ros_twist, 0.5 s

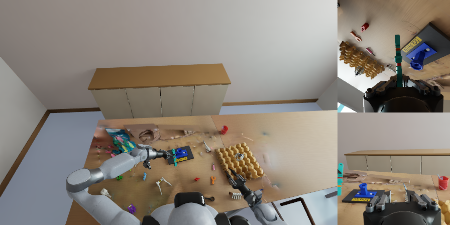R 345 -339 214, 91 35 -23, 35 -94 -3, 36. L 495 21 184, 27 -74 -62, 68 60 -42, 12. Camera -54 53 1290, 66 -1 -75, -4 -100 -2

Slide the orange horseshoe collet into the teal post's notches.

right_twist: {linear: {x: 0.000, y: 0.000, z: 0.000}, angular: {x: 0.00, y: 0.00, z: 0.00}}
right_gripper: {position: 0.036}
left_twist: {linear: {x: 0.087, y: -0.059, z: 0.044}, angular: {x: 0.00, y: -0.53, z: -0.48}}
left_gripper: {position: 0.000}
